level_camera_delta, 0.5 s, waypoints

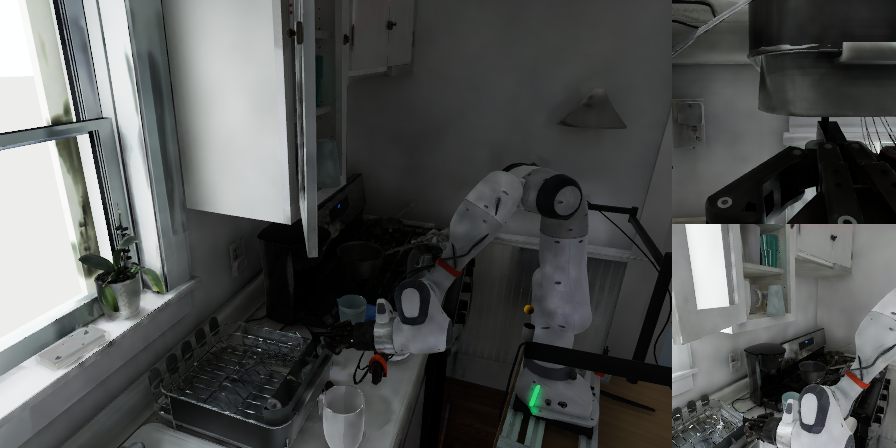R -49 702 953, -91 26 31, -32 -1 -95, 3. Camera 879, 0 37 93, 100 0 0

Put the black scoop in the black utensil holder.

R500503498502500501527
